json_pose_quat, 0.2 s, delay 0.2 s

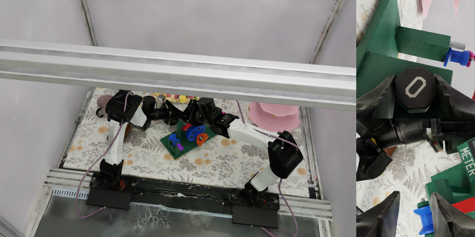R 251 25 218, 64 63 -44, 34 -75 -57, 31. L 364 43 74, 45 -86 -24, 16 -18 97, 34. Camera -585 -59 1262, 62 8 -78, 13 -99 0
{"right": {"position": [0.251, 0.025, 0.218], "rotation": [0.355, -0.847, -0.034, -0.394], "gripper": 0.031}, "left": {"position": [0.364, 0.043, 0.074], "rotation": [0.603, 0.758, 0.211, 0.128], "gripper": 0.034}}

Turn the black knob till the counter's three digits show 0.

{"right": {"gripper": 0.032}, "left": {"position": [0.363, 0.044, 0.076], "rotation": [0.662, 0.714, 0.174, 0.149], "gripper": 0.023}}
